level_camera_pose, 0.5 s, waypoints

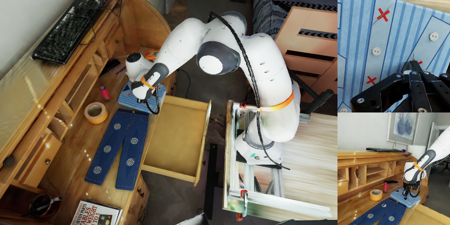R -148 942 673, 2 100 3, -16 3 -99, 1. Camera 1109, 0 85 53, 100 0 0
R463736418502600503484503401001

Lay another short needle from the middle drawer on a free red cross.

R462735417501600499485499401000
